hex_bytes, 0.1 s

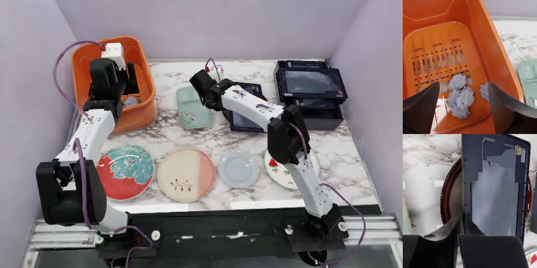R 105 778 582, 32 67 67, 90 -44 2, 8. L -261 626 567, -6 35 94, 100 -1 6, 65. Camera 851, 0 87 49, 100 0 0

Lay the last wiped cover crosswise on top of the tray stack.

800800800800800800FFF80080080080080080042B
